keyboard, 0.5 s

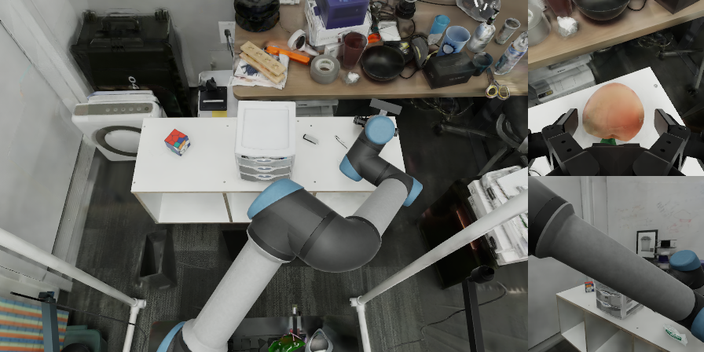R 369 1058 721, 23 78 58, 93 0 -37, 85. Camera 1116, -1 89 45, 100 1 0

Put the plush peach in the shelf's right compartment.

> d2 f13 w5 x2
